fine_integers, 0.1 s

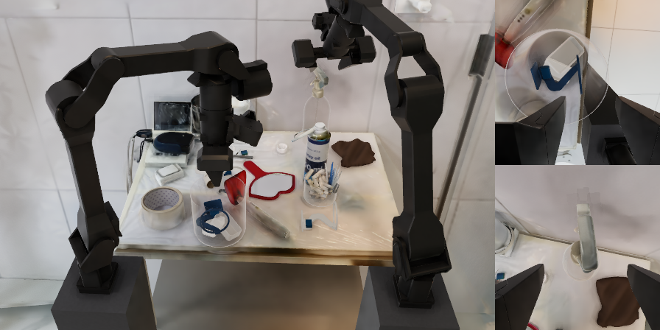R 480 -152 239, 56 14 -82, 23 -97 -1, 68. L 128 77 171, -13 1 -99, -99 -8 13, 41. Camera -610 -26 741, 80 5 -59, 6 -100 0
47976,-15201,23858,-29067,-3352,-9178,6795,12833,7689,17131,22413,-20700,-1590,4071

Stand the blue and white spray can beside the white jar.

47075,-15365,23790,-28812,-3820,-9212,6726,12830,7690,17146,22422,-20706,-1572,4035
